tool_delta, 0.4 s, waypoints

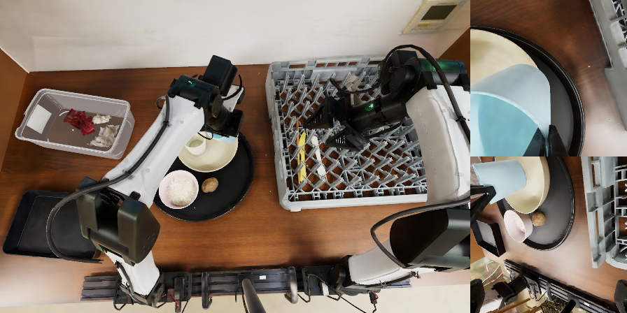R 196 529 266, -66 75 3, 74 65 -17, 91. L -15 612 323, 26 94 21, 92 -18 -34, 4. Camera 794, 0 93 37, 100 0 0

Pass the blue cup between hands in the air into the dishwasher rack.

R500500500500500500501 L472518451450533489496
